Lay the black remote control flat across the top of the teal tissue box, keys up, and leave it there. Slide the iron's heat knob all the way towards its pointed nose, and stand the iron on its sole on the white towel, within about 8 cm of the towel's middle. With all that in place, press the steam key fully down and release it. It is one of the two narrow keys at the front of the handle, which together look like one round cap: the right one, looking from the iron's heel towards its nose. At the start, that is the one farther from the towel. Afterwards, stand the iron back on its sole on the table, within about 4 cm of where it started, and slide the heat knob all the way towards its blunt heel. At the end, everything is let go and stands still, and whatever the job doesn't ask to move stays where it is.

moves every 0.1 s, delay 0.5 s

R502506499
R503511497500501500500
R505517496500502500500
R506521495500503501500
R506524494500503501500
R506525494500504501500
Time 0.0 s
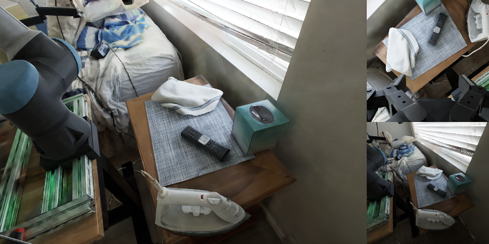C548 R475525365504600501468502405085

R506526494500504501500
R506525494500503501500
R506525494500503501500
R506525494500503501500
R506525493500503501500
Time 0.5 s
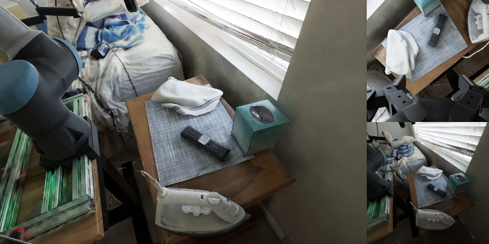C548 R476530364504600501466502406085

R506526493500504501500
R506526493500504501500
R505526493500504501500
R505526494500503501500
R505525494500503501500
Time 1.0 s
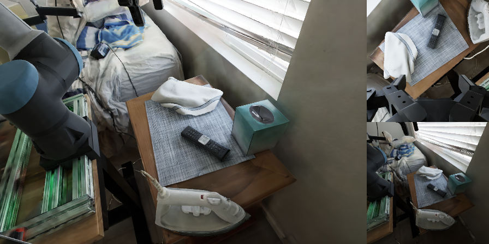C548 R479537363504600501463502407085

R505525494500503501500
R505525494500503501500
R505525494500503501500
R506526493500504501500
R506526493500504501500
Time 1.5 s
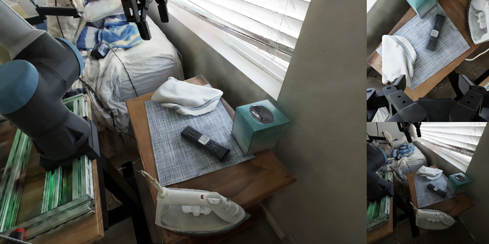C548 R481543361504600501460502408085

R506526493500504501500
R505526493500503501500
R505525494500503501500
R505525494500503501495
R505525494500503502495
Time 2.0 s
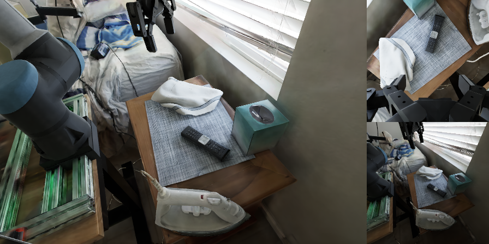C548 R483550359504600501457502410085

R505526494500503502495
R505526493500504502490
R505526493500504501500
R505526493500504501500
R505526493500504501500
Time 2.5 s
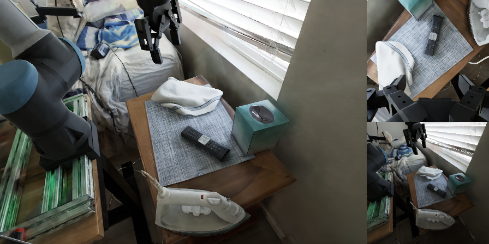C548 R485557358503600501455502411085

R504525494500503501505
R504525494500503501500
R504525494500503501500
R505525494500503501500
R505526494500503501500
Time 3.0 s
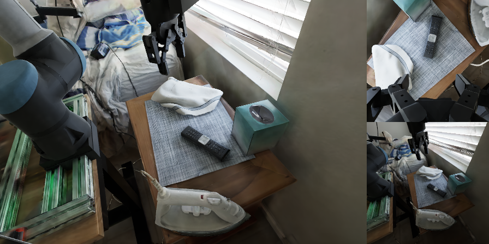C548 R487564356503600501452502413075

R505526493500503501500
R505526493500504501500
R504526493500504501500
R504525494500504501500
R504525494500503501500
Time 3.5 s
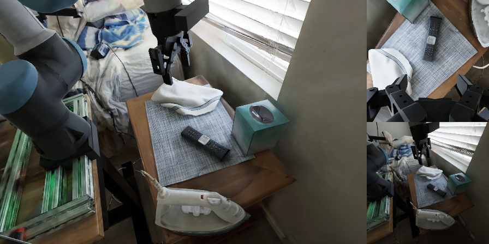C548 R489570354503600501449502414080

R504525494500503501500
R504525494500503501500
R504525493500503501500
R504526493500504501500
R504526493500504502500
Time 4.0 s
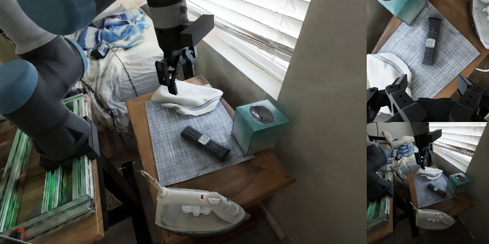C548 R491577353502600501447502415080

R504526494500504502500
R504524494500503502500
R504524494500503501500
R504525494500503501500
R504525494500503501500
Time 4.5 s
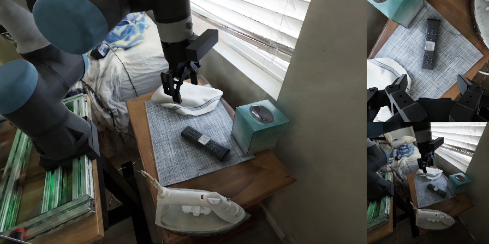C548 R493584351502600501444502417080

R504526494500503501500
R504526494500504501500
R504526493500504501500
R504525493500504501500
R503524494500503501500
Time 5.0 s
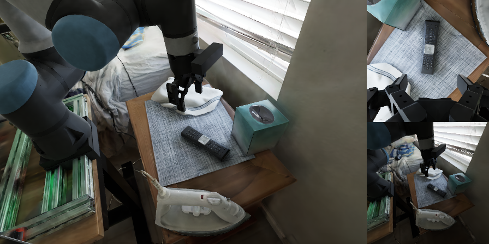C548 R495590349502600500442501419080

R503523494500503501495
R502522495500503501495
R502520495500503501495
R502518495
R501517496
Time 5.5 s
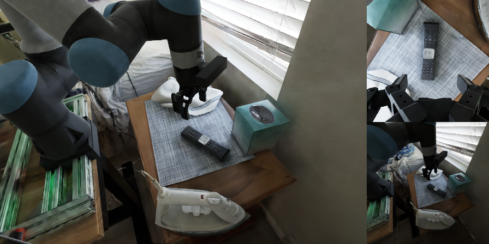C548 R498598348501600500439501421080

R501515496
R501514496500502501500
R500513497
R500512497
R500511497
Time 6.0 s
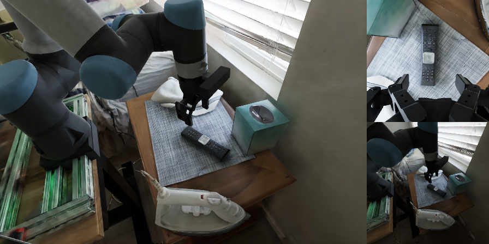C548 R499603346501600500437501422075

R500510497
R500509497500502501500
R500508497
R500507498
R500506498
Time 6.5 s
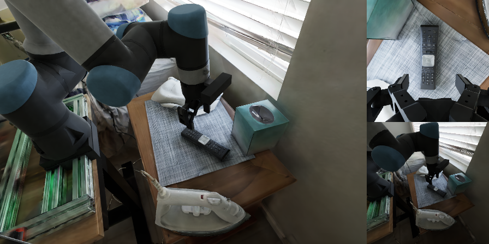C548 R500606346501600500436501423075

R500506498
R500506498
R500505498
R500505498
R500505498
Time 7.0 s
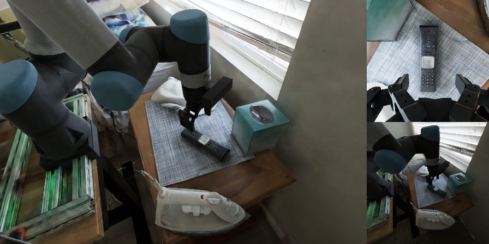C548 R500609345501600500435501424075

R500505498
R500505497500501501500
R500505497
R500505497
R500505498
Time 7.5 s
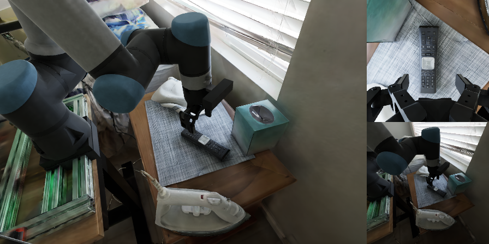C548 R501610345501600500435501424075

R500504498
R500503499
R500503499
R499502499
R499502499
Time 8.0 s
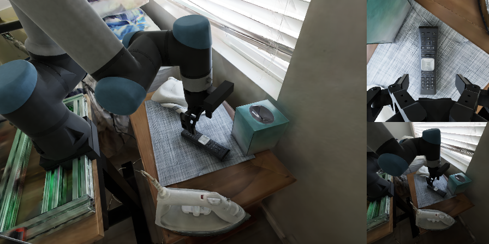C548 R501611344500600501434501424075

hold
hold
hold
hold
hold
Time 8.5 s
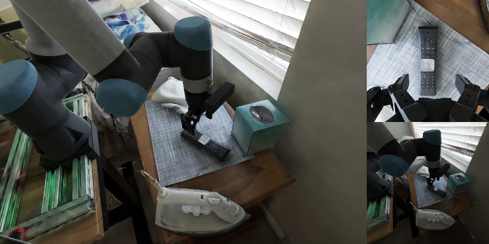C548 R501612344500600501434500425075

R500506501
R500512501
R500517501
R500521502
R500523502
R500524502
R500525502
R500520503
R500520503499500500500
R500520503
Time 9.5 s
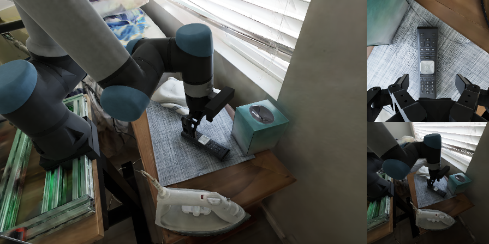C548 R502615344500600500434500425075

R500522503
R500523503
R501524503
R501524503
R502524503
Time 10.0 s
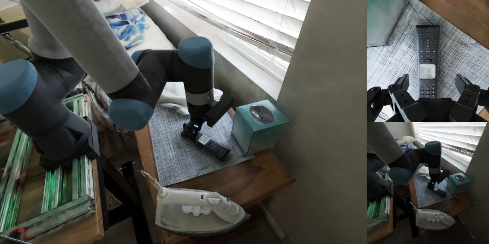C548 R502623344500600500434500425075

R501519503
R501517503
R501516502
R501514502
R501512502
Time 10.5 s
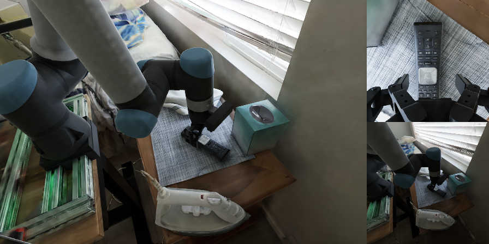C548 R502630344500600500433499425075

R501508502500500500460
R501505502500500500460
R501503502500500500460
R501501502
R501500501500499499460
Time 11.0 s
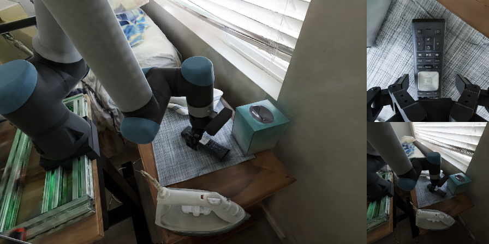C548 R502635345500600500433499425075

R501500501500499499460
R501500501500499500460
R500500501500500500460
hold
hold
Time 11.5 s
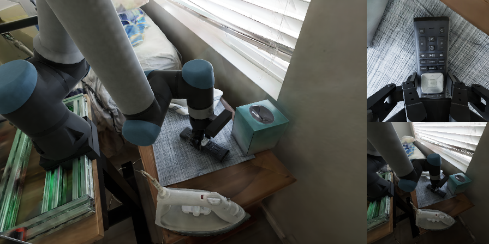C548 R502636345500600500433499426046

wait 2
R500494500
R500488500
R502470500
R505453500
R507439500
R509430500
R510425500
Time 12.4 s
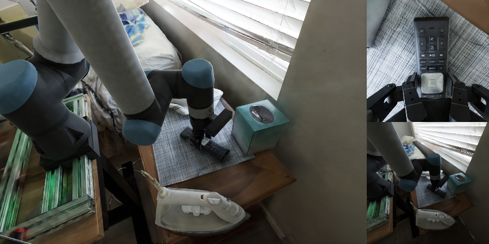C548 R502636345500600500433500425046

R511423500
R511422500
R511421500
R509439500
R506457500
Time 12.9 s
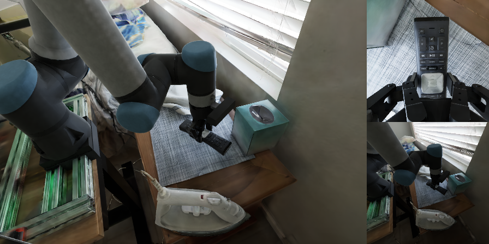C548 R504621345499600500433499425046

R504474500
R503486500
R502492500
R502495500
R502496499
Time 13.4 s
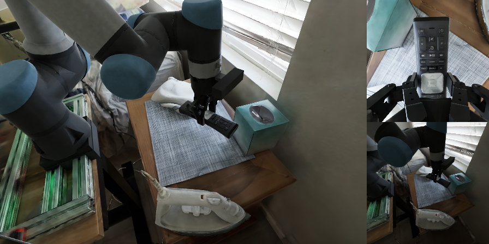C548 R506600345499600500433499425046

R502498499
R501499499
hold
hold
hold
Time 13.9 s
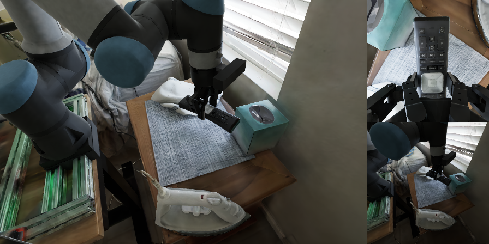C548 R507597345500600500433499425046

R506501500501502500490
R512501500501505500490
R517502501501507500490
R521503501500509500490
R522503501500510501490
R523503502500510501490
R518503502500508501490
R518503502500508501490
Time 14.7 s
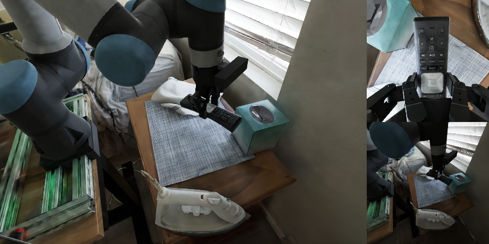C548 R508596345500600500432500426046

R519503502500508501490
R520503502500509501490
R522504502500510501490
R523504502500510500490
R523504502500511500490
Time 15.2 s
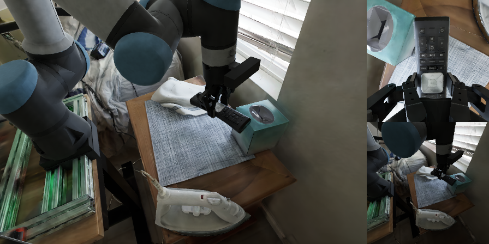C548 R515596345501600500426500433045

R518503502500508500490
R518503502500508501490
R518503502500508501490
R520504502500509501490
R521504502500510501490
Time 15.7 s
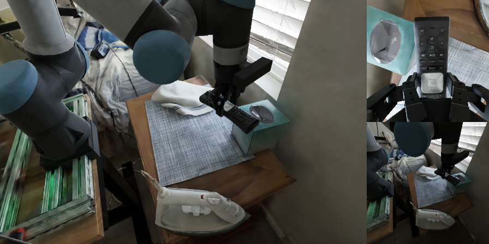C548 R522596346501600500419500441045

R521504502500510501490
R520504502500509501490
R518504502500508501490
R516504502500507501490
R515504502500507501490
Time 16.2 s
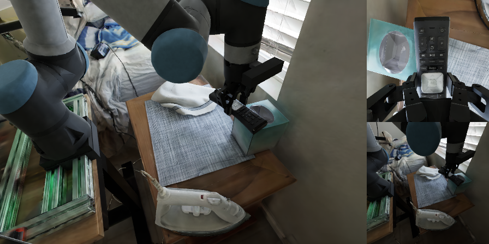C548 R528597346501600500414501449045

R513504502500506501490
R512504502500506501490
R511503502500505501490
R510503502500504501490
R508503502500504501490
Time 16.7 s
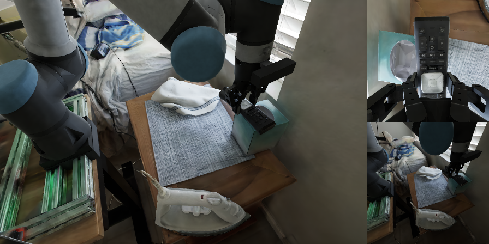C548 R534597346501600500410501457045

R507503502500503501490
R506504502500503501490
R506504501500503501490
R505504501
R505504501500503500490
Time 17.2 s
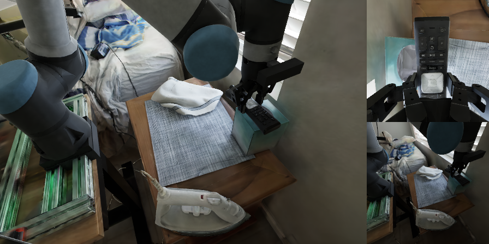C548 R538597346500600500407500463045

R504503502
R504503502
R503503502
R503503502500502501490
R503503502
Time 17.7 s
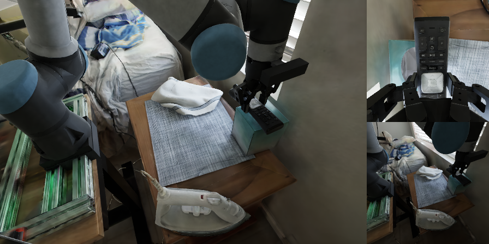C548 R540597346500600500406500465045

R503503502
R503503502500502501490
R503504501
R503504501
R503504501500502501490
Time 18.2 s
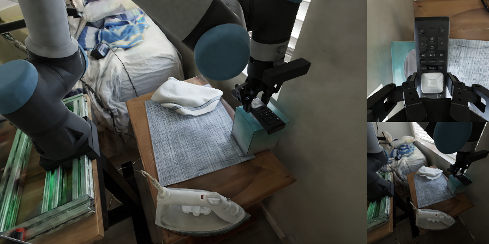C548 R542597346501600500405501467045

R502503502
R501503502
R500503502
R500503501
R499503501
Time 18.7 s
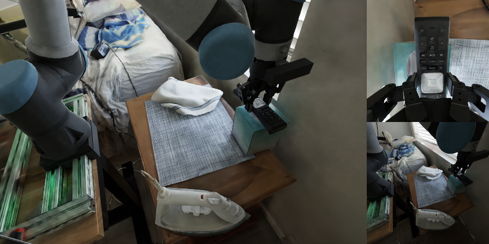C548 R543597346501600500405501469045

R499503501
R499503501
R499502501
hold
hold
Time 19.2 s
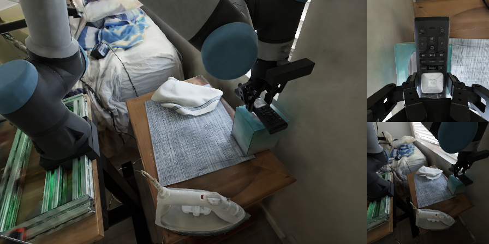C548 R544597347500600500405500470045

hold
hold
R500501500
R500503501
R499505502
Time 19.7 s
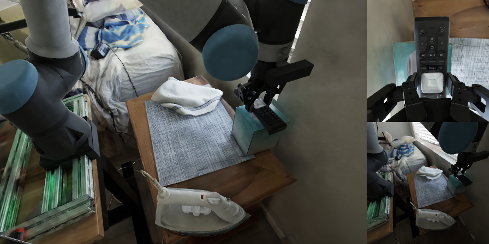C548 R543598347500600500405500470045

R499506502
R498507503
R498507503
R498507503
R498506502
R499506501
R499505501
R499505501
R499505501
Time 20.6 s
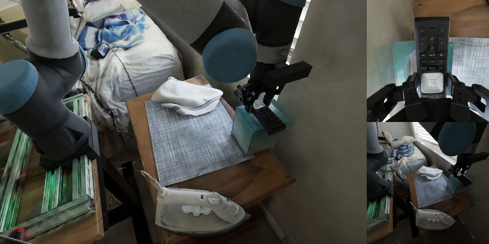C548 R543600348500600500405500470045

R499505500
R499505500
R499504500
R499504500
R499505500
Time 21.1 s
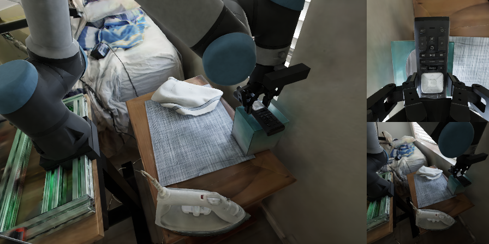C548 R543601348500600500405500470045

R499505500
R499505500
R499504500
R499503500
R499502500
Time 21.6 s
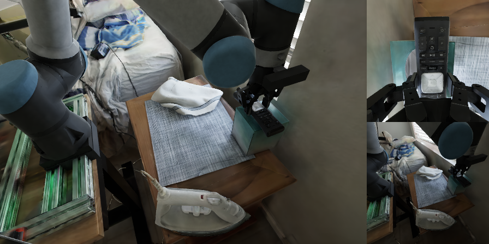C548 R543602348500600500405500470045

R499502500
hold
R499501500500500500518
R499501500500500500518
R500500500500500500518
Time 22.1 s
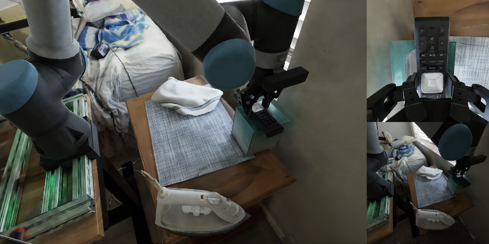C548 R543603348500600500405500470045

R500500500500500500518
R500500500500500500513
hold
hold
hold
hold
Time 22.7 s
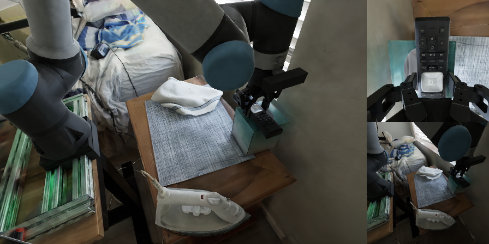C548 R543604348500600500405500470063

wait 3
R498477497500499500500
R496454495499497501500
R492454490498495502506
R490460486497493503506
R488473482496491503506
R486482480496491504506
R486487479495490504500
R487491481496491504500
R486493481496491504500
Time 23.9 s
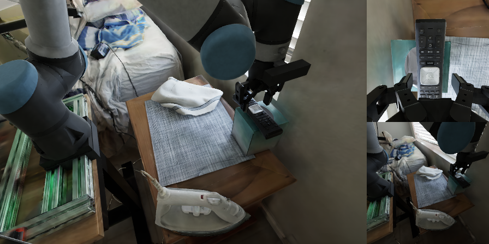C548 R541596347498600499406498467063

R486495480496491504500
R485496480495491504500
R484496479495490504500
R484496479495490504500
R485496481496491504500
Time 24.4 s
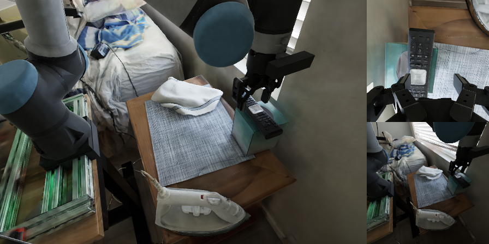C548 R538592342494600495409493459069

R485497481496491504505
R485497480496491504505
R485497480496491504505
R484497479495490505505
R484497479495490505500
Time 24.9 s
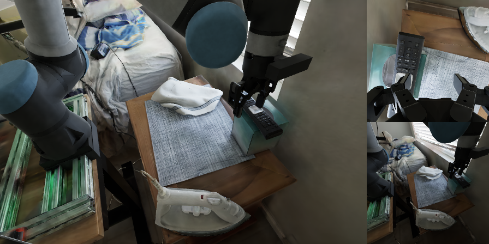C548 R533592336490599489415486450069

R486497481496491504500
R486497480496491504500
R485497480496491504500
R485497480495491504500
R484496479495490504500
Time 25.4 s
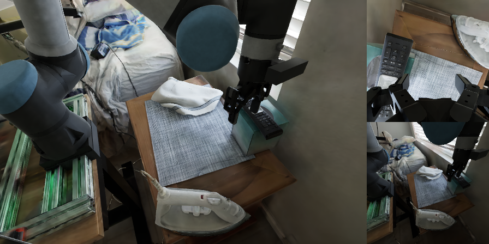C548 R528592331487598483421480442074

R484496479495490504500
R486496481496491504500
R486497481496491504505
R486497480496491504505
R485497480495491504505
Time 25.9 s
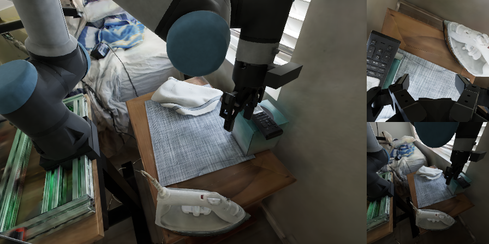C548 R524592325484596478428473436074

R485497479495490504505
R485497479495490504500
R486496481496491504500
R486497481496491504500
R486497480496491504500
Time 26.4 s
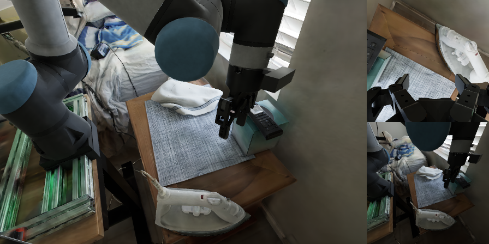C548 R519592320482594472436467430079

R485497480495491504500
R485497479495490504500
R484497479495490504500
R486497481496491504500
R485498482496491503505
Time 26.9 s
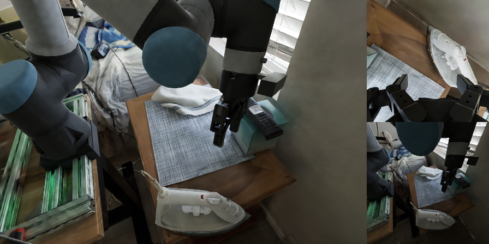C548 R515592315481592466445461426079

R485500482495491503505
R484501482495491503505
R483502482495490503505
R483503482495490504500
R484502483495491503500
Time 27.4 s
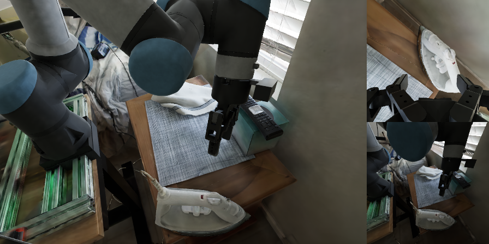C548 R510592310480590460454456423079

R484504485495491503500
R484506486495492502500
R483508487495491502500
R482510488495491502500
R481511488495491502500
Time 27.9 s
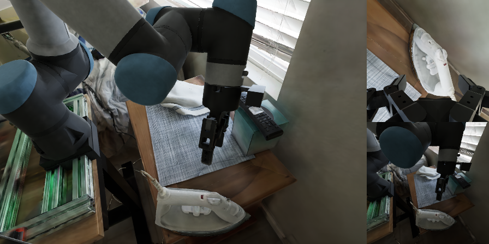C548 R505593304482586453465450421084

R481511489495491502500
R484509490496493502500
R485510491496494502500
R486510493497494502500
R487510494497495501500
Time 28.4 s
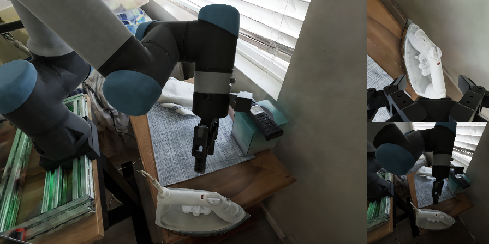C548 R500595301484583447474445421084

R488509495497495501500
R489509495497496501500
R490508495497496501500
R491508496498496501500
R492507496498497501500
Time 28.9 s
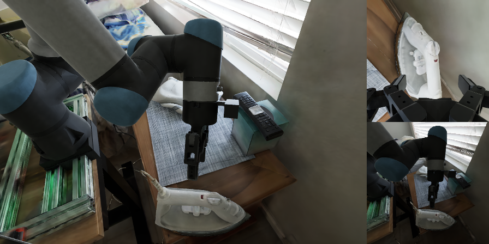C548 R496598298487581443481441421084

R493506496498497500500
R493505496498497500500
R494505497
R494504497
R495504497499498500500
